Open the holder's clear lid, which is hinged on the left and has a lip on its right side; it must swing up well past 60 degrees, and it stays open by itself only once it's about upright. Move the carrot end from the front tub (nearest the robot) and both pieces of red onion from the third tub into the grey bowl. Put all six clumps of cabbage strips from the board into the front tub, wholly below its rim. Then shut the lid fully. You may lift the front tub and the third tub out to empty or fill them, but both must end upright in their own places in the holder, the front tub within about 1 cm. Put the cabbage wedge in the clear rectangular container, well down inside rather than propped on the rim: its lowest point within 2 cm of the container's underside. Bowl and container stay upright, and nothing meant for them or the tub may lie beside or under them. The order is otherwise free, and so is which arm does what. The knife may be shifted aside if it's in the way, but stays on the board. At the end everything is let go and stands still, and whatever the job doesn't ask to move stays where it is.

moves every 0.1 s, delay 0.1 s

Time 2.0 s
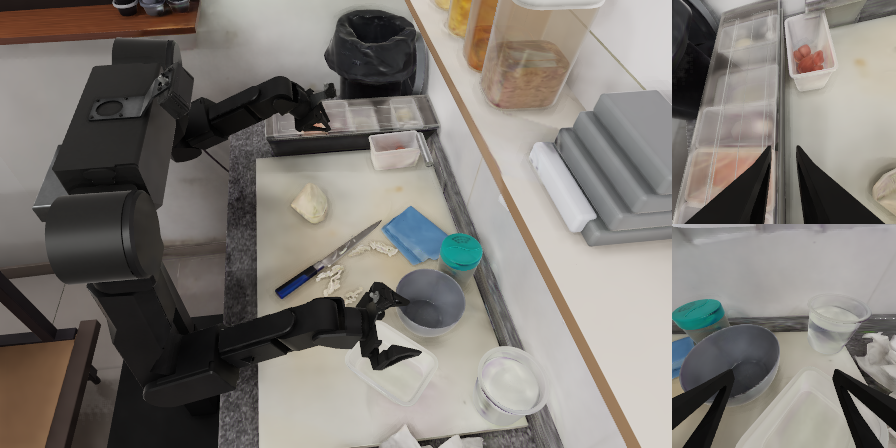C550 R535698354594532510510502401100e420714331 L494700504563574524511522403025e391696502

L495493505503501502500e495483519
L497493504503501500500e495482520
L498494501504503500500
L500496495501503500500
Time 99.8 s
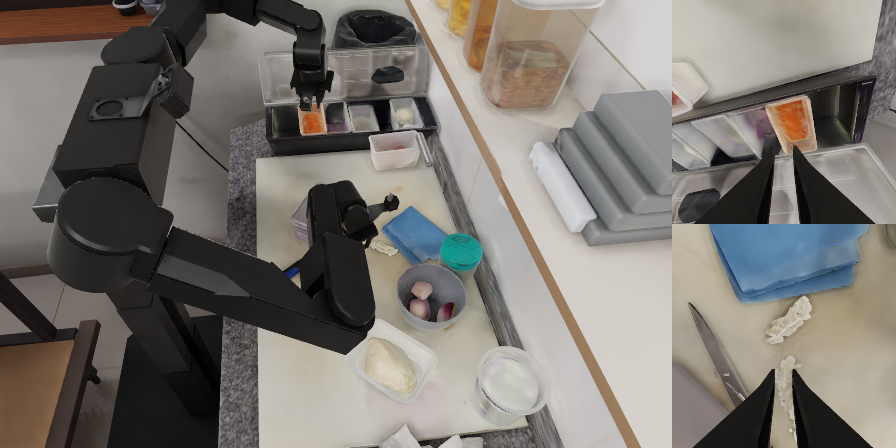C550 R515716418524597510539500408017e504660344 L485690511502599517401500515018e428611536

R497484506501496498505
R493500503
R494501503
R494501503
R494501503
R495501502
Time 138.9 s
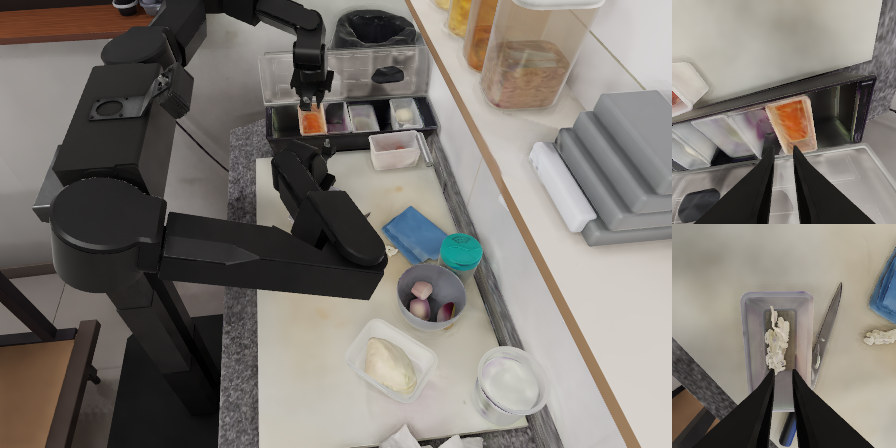C550 R486705439512597521587500450018e507648362 L485690511502599517401500515018e428611536

R501495501e502490502
R503494502
R501497501
R500498501
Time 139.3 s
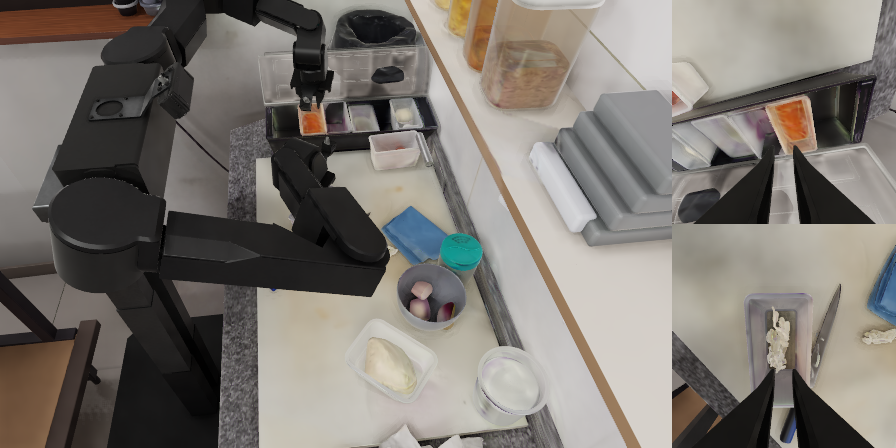C550 R486703439511597521587501450018e508646362 L485690511502599517401500515018e428611536

R500498501
hold
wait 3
R508501496501493499500
R516502493503485499500
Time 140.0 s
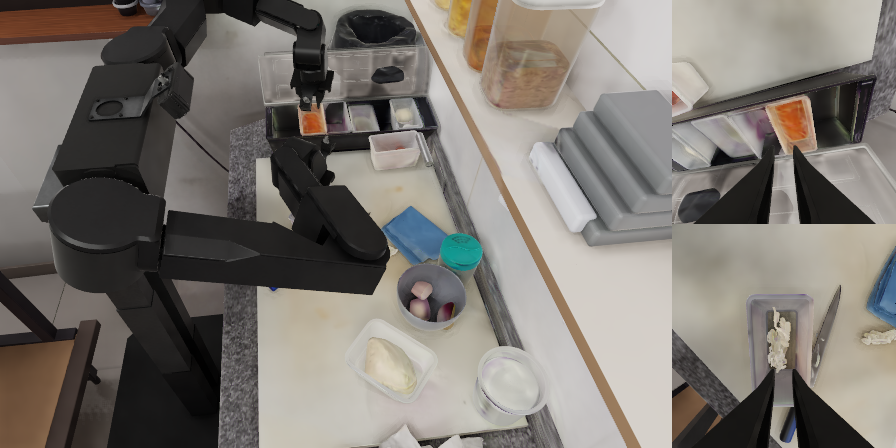C550 R486703440511597522589501454018e508645361 L485690511502599517401500515018e428611536

R527504486502486498500
R532505483502488497500
R529504488503486497506
R528505487502486498506
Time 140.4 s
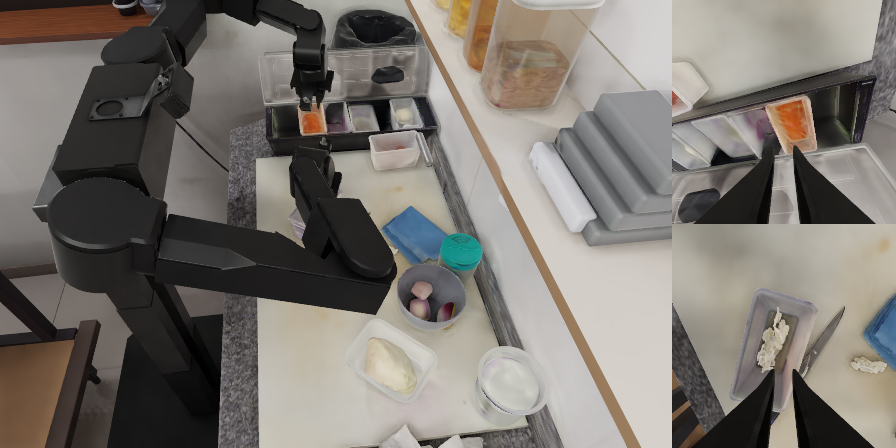C550 R490703438506595530598500481019e510642351 L485690511502599517401500515018e428611536

R530506486502488497506
R530506486502488497500
R528506487502486497505
R530505488502487496500
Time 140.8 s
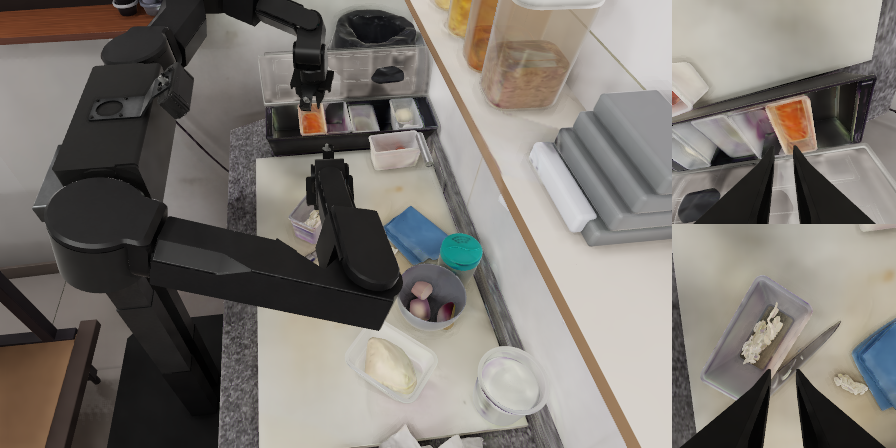C550 R496704435498593536600499508026e510637344 L485690511502599517401500515018e428611536

R531505487502488495500
R529505487502487496500
R528506487501486496505
R530506488502487495505e500498494
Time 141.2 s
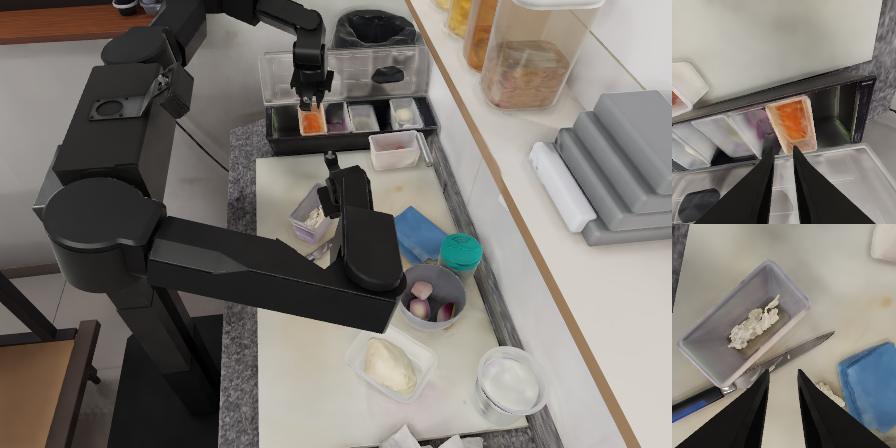C550 R501705432491591540594494534029e511633341 L485690511502599517401500515018e428611536

R527505489502487496505e500500495
R525505490503488498500
R534507487499488498500
R542508484495488497500
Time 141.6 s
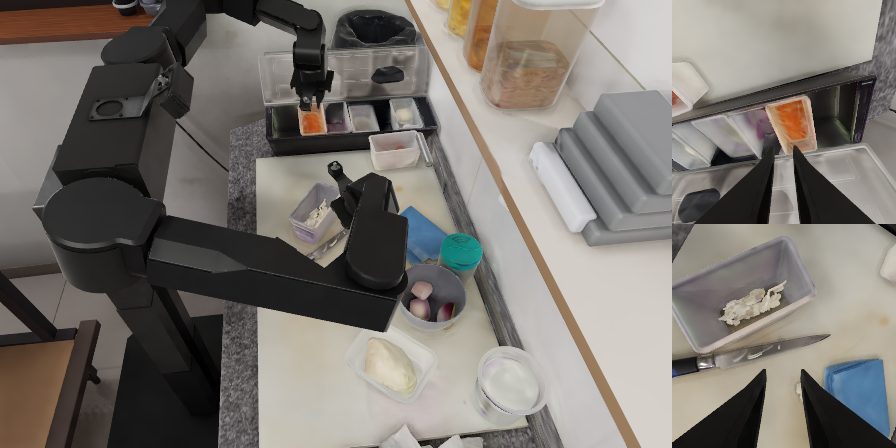C550 R507707428483590540582490556034e511631341 L485690511502599517401500515018e428611536

R537504492496495496500
R529505494495495498505
R524510489492487499505
R528511493490488497505
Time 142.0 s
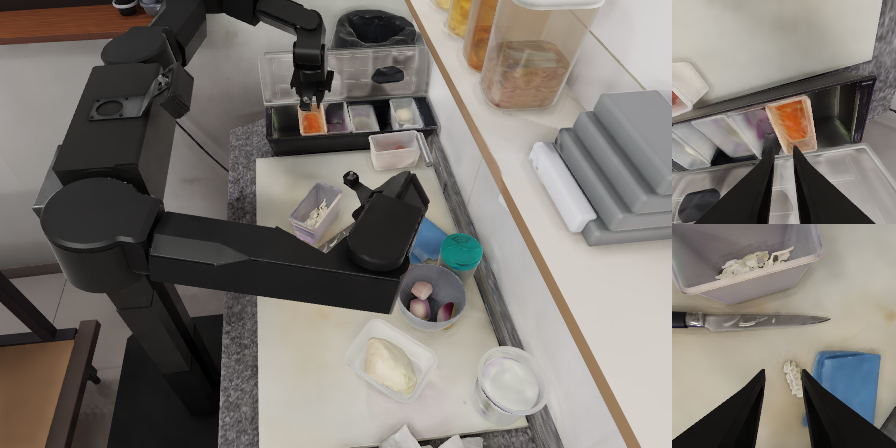C550 R517710424478592531570493571037e511628347 L485690511502599517401500515018e428611536

R526509495490489497500
R517514496494493498500
R511516499
R507517495
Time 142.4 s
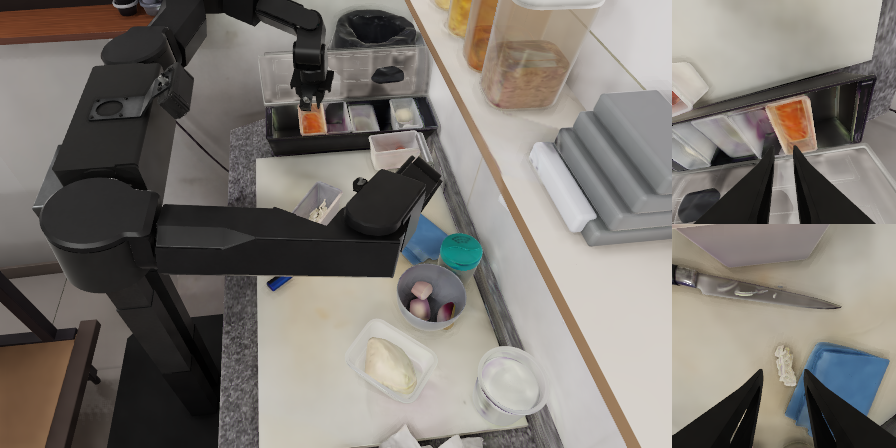C550 R524713423477595519558498581041e511628359 L485690511502599517401500515018e428611536

R504519494498501500500
R501517496
R501514498
R502513497
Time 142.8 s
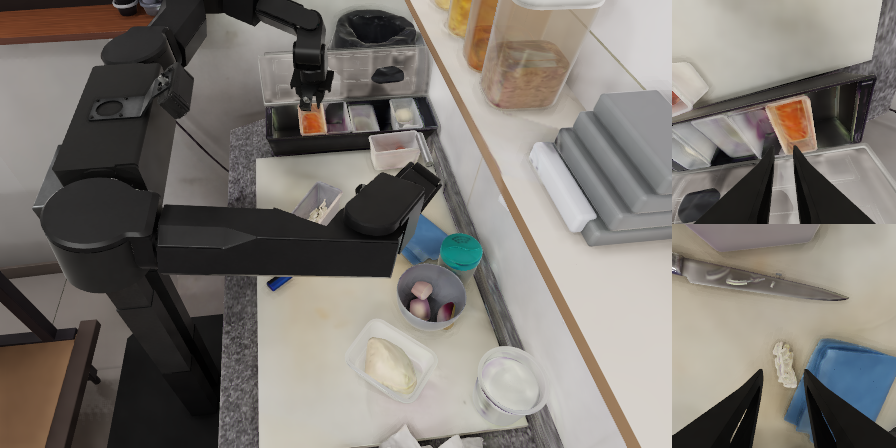C550 R525717422477596518558499581041e510630360 L485690511502599517401500515018e428611536

R502514496498500500500
R502514496e498505508
R501511498
R501507497
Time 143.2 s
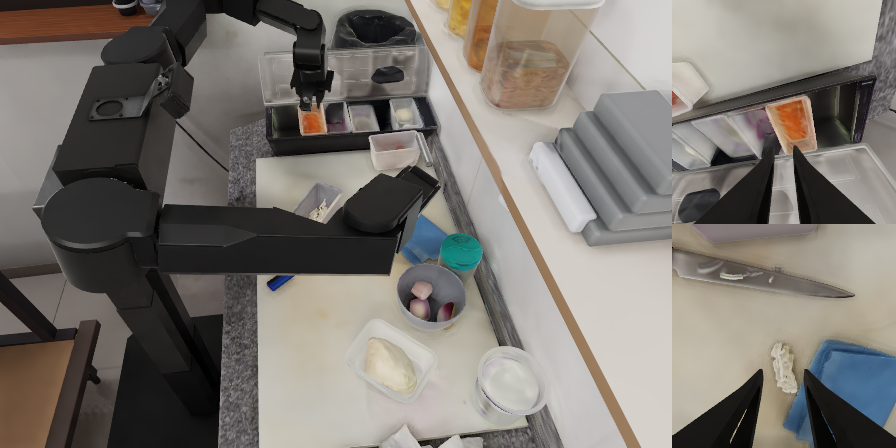C550 R525721422477596517557499582041e510631362 L485690511502599517401500515018e428611536

R502504497
R502504497
R501504498
R502504497
R500504498
R500504498
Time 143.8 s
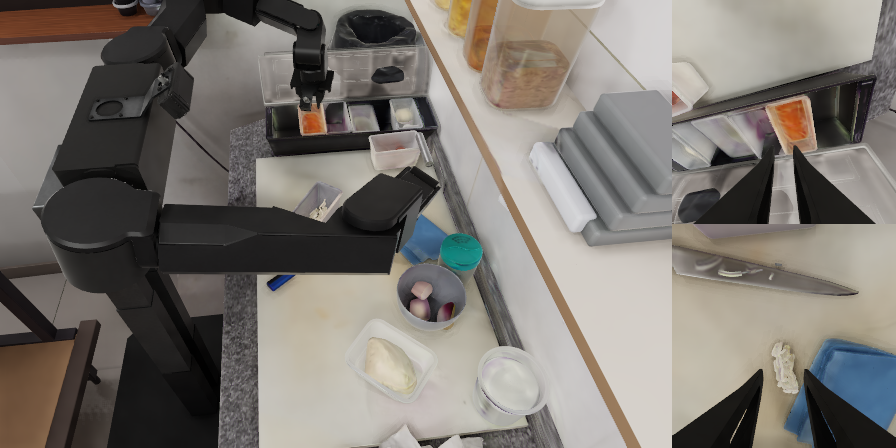C550 R526721422477596517558500582041e510631363 L485690511502599517401500515019e428611536

R500502499
hold
hold
hold
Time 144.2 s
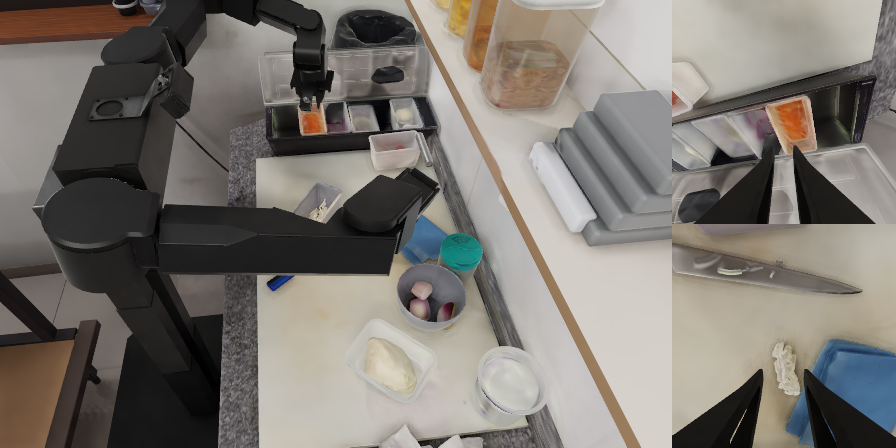C550 R526722421477596516558500582041e510632363 L485690511502599517401500515019e428611536

hold
R500507500
R499515499
R496517500
R495514501
R498508503
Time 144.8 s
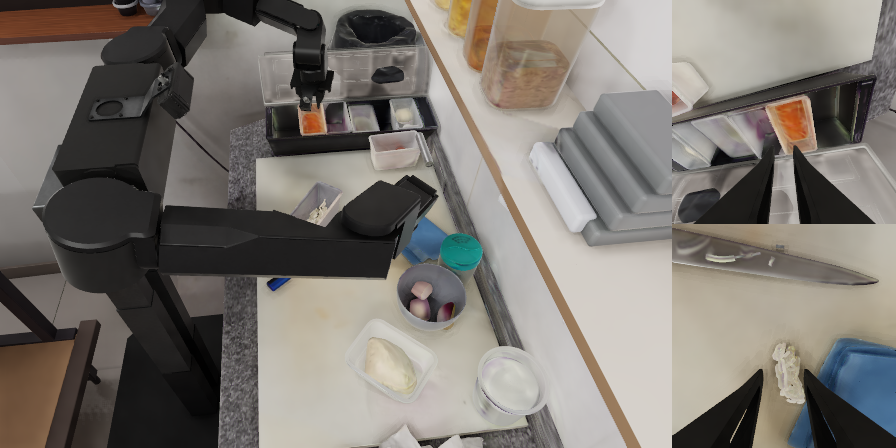C550 R526727420477596517558500581041e510634363 L485690511502599517401500515019e428611536

R500505502
R499505501499500500495
R498505501499499500495
R499504502500499500490
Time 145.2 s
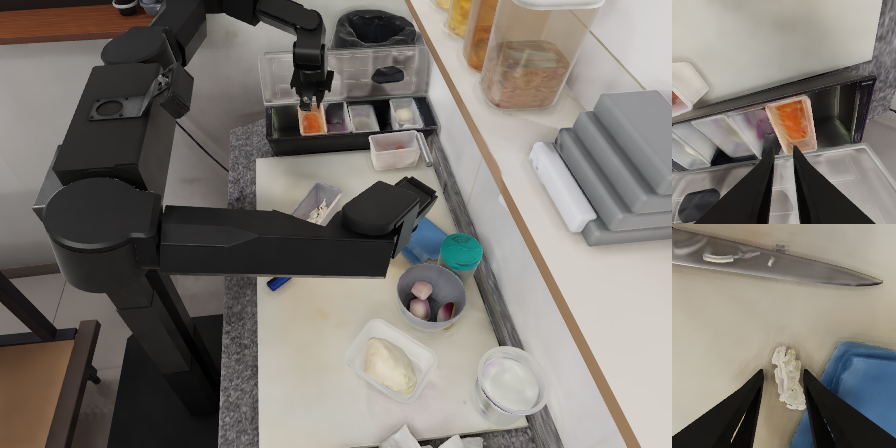C550 R526727421476596517558500581039e509635364 L485690511502599517401500515019e428611536

R498504502500500499490
R498504502499500499490
R498505502500500500490
R497504502501500500490
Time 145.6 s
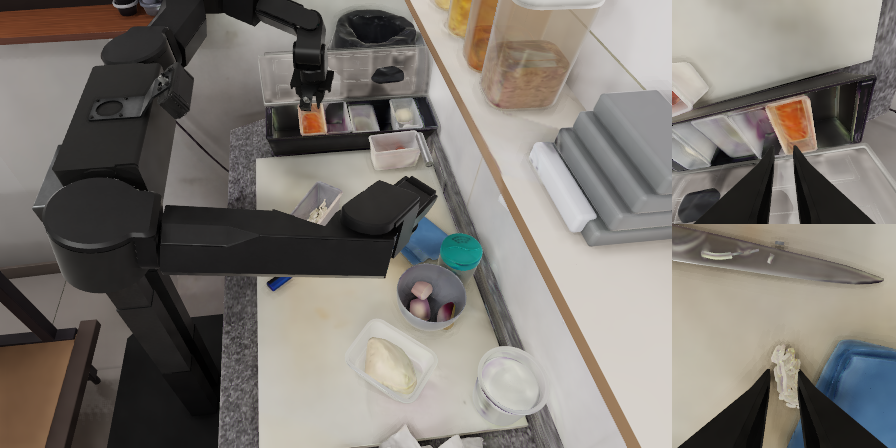C550 R526728421477596516558500581024e509635364 L485690511502599517401500515019e428611536

R497502502501500500490
R496500502501500501491
R497497502501500501493
R497482502501500501495
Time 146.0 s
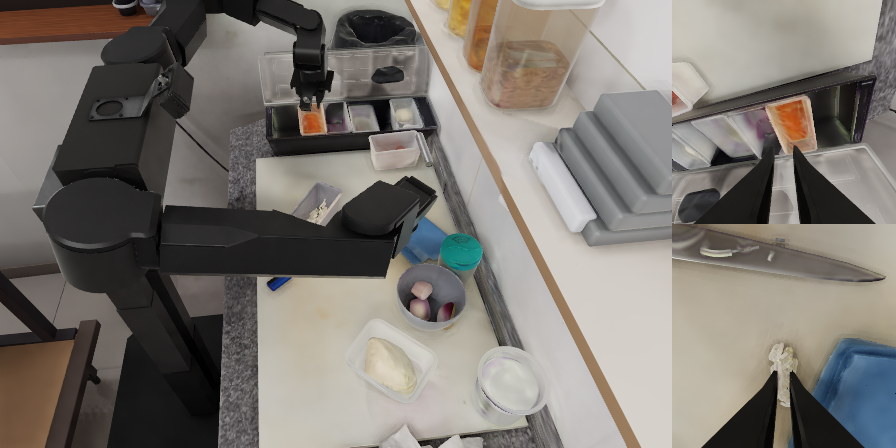C550 R526728420478596516558500581011e510634364 L485690511502599517401500515019e428611536

R498469502501500500495
R501451502501499500495
R505441500501500499505
R505461501
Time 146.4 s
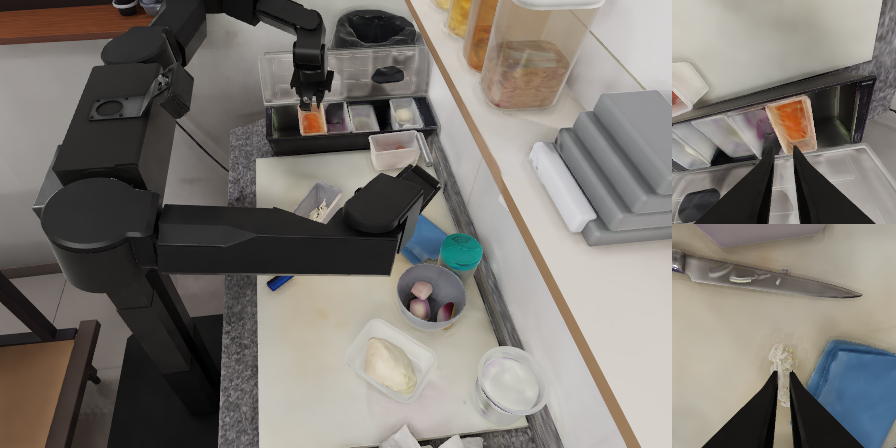C550 R525716421476596515559502581011e510629361 L485690511502599517401500515019e428611536

R501484500
R497499499
R496501499
R497501498
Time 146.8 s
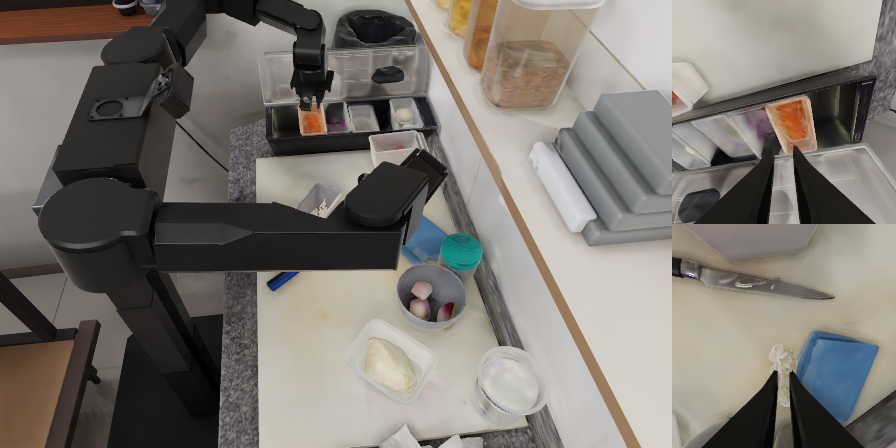C550 R526709422479596517559499581011e511623359 L485690511502599517401500515019e428611536

R497501498
R498500498
R499500498
hold
hold
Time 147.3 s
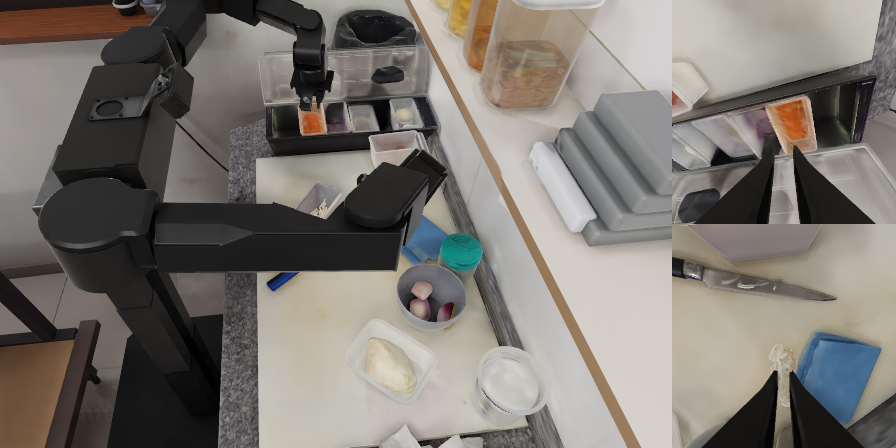C550 R526709421478596516558500581011e511624359 L485690511502599517401500515019e428611536

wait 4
R493498505500508500500
R486497509500516500500
R484499508499516499500
R482499506498516500500
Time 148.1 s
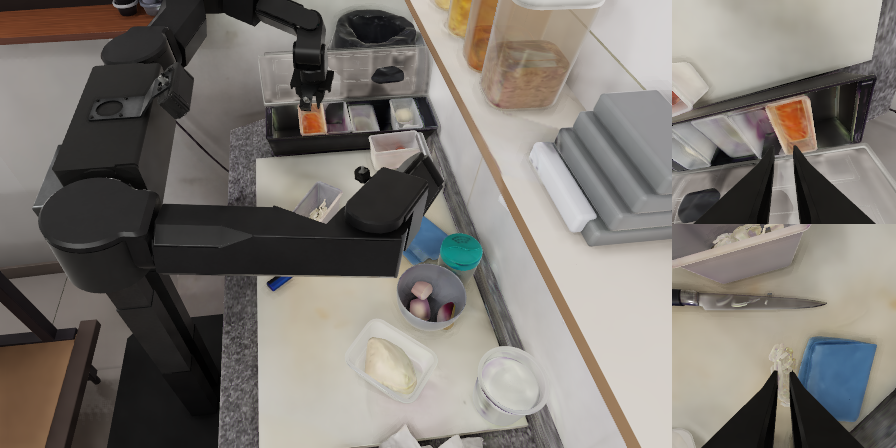C550 R522708424480596521572500570011e511624356 L485690511502599517401500515019e428611536

R480496508499516500500
R481494509499515499500
R482492508499515499500
R481492510500516499500
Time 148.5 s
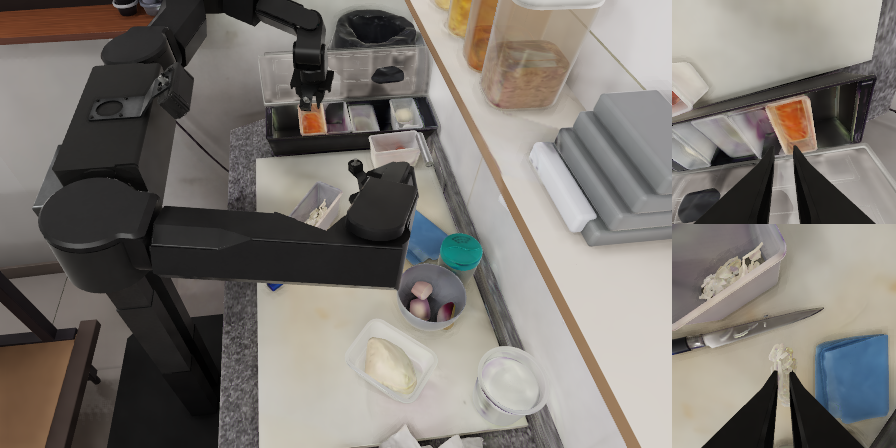C550 R515708428486596523588502547011e511624352 L485690511502599517401500515019e428611536

R480492511500516499500e500507490
R478492511500515500500e500510493
R474493515502516502500
R475494513501516501500
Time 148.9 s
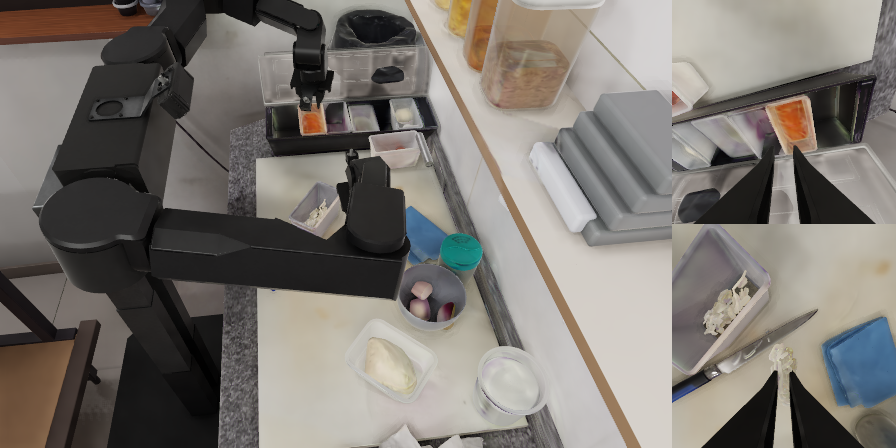C550 R510706431494597524598501520011e511626349 L485690511502599517401500515019e428611536

R475493514501515500500
R475493515501515500500
R472493517501515501500
R470492520501514501500
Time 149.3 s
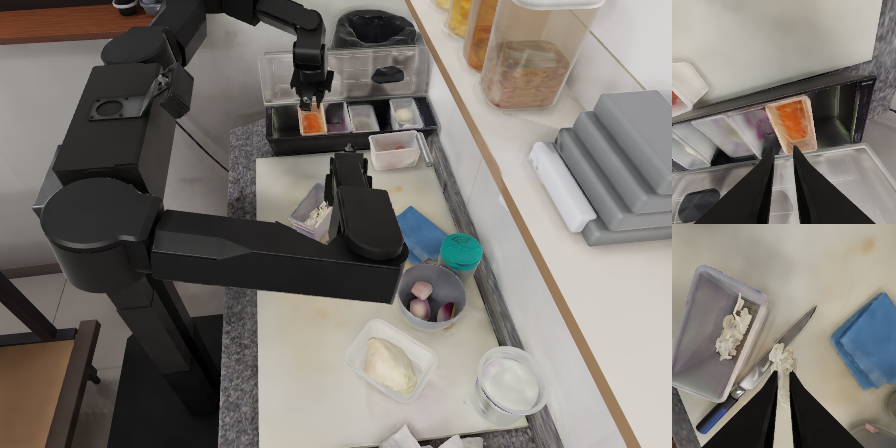C550 R505705434503597524600500490011e511630350 L485690511502599517401500515019e428611536

R470492520501514501500e497519521
R473492519501515501500e496519522
R475495519502515500500
R477494518502515499500
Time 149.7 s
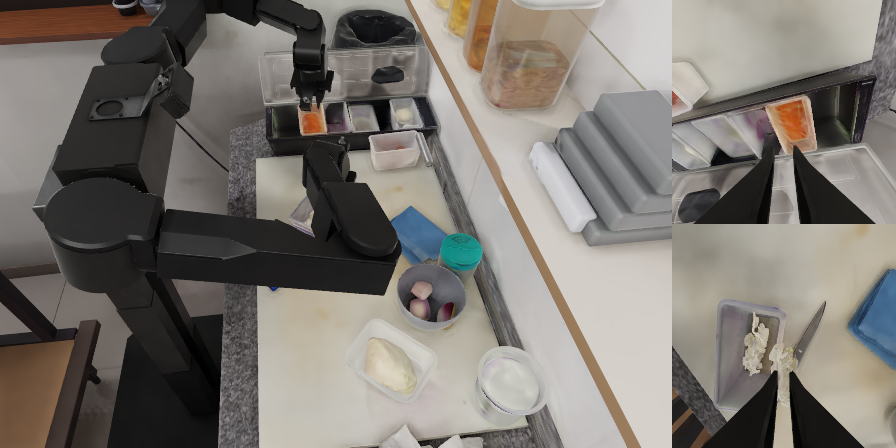C550 R496703439508597521593500463011e510636357 L485690511502599517401500515019e428611536

R480509516502509499500
R483525513501504500500
R491522507500503500500
R498517505e495518504
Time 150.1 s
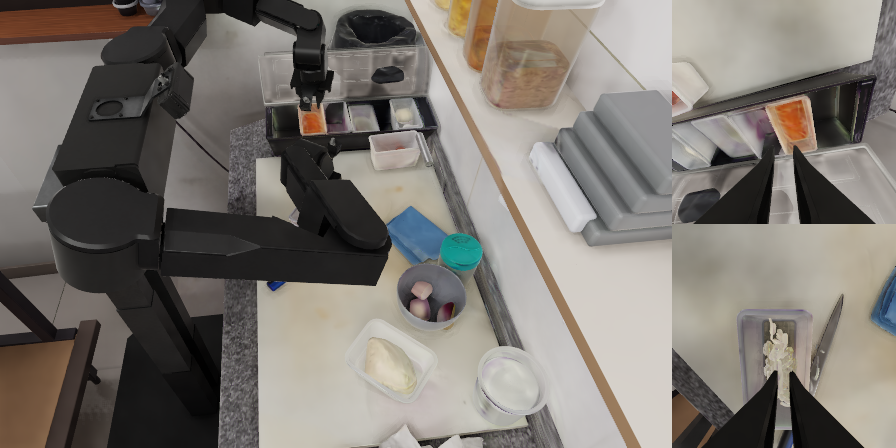C550 R489708442510597521587502451011e508643365 L485690511502599517401500515019e428611536

R504514506e496516502
R501517504
R502514503
R505507504
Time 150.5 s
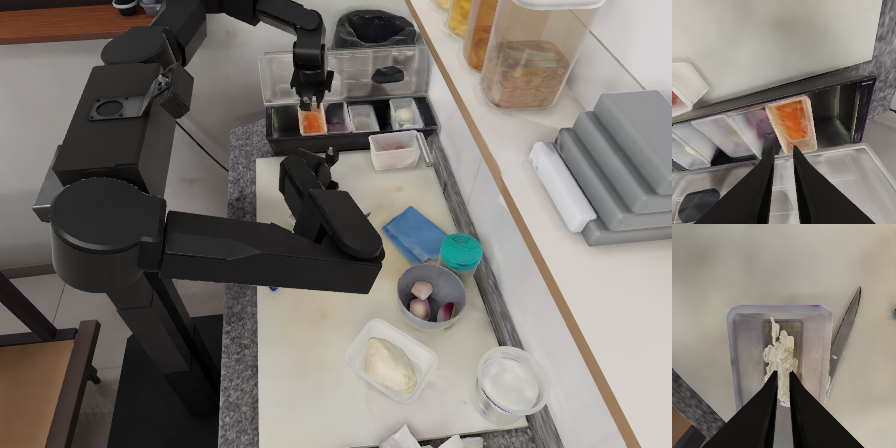C550 R488715443510597521587502451011e506649365 L485690511502599517401500515019e428611536

R504504503
R503500504501501499514
R503499504501501499510
R502495504501500499505
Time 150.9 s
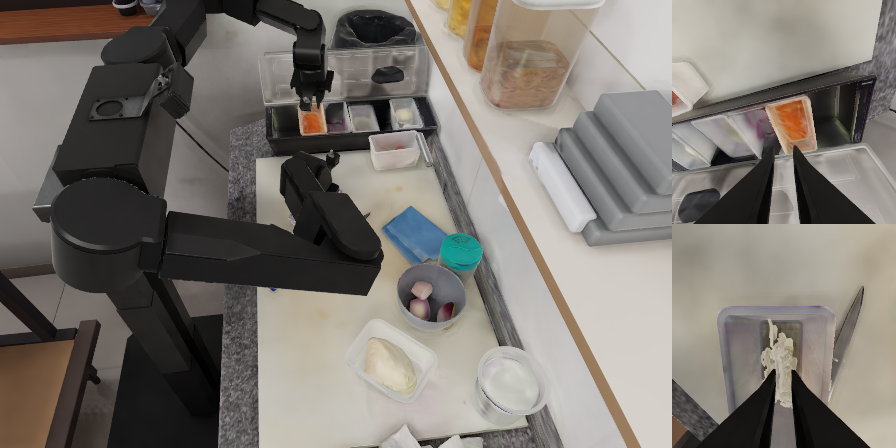C550 R488716443510597521587502451018e506650365 L485690511502599517401500515019e428611536

R503491504
R503474503
R503457503
R503456506502499498500e506476501
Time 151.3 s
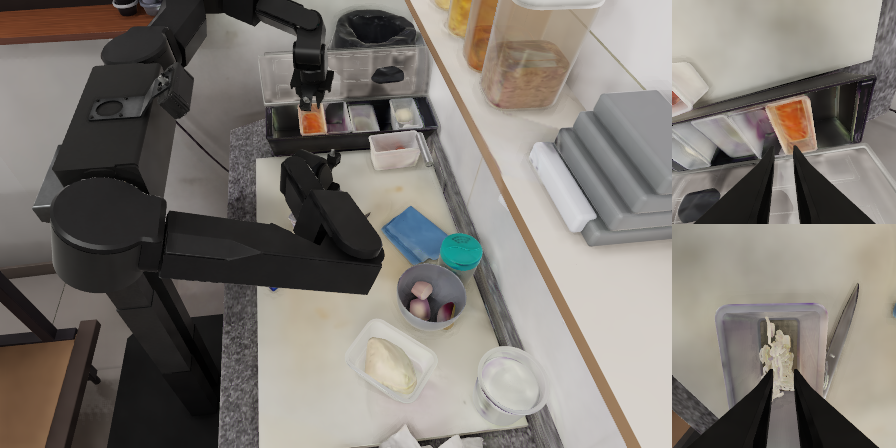C550 R489712442510598519586501449021e507649365 L485690511502599517401500515019e428611536

R500469506e503484501
R498487505
R498492504
R500494504
